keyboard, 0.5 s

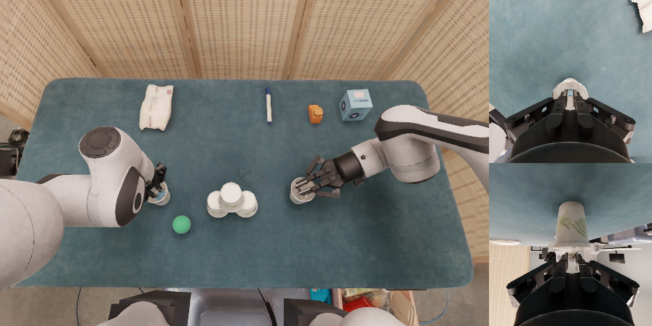R 176 730 207, -87 37 -33, 35 0 -94, 14. L -242 761 205, 0 100 0, 58 0 82, 12. Camera 835, 2 93 36, 100 -2 0

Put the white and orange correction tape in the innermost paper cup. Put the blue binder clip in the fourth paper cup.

R> f1 w1 z43 L> z15
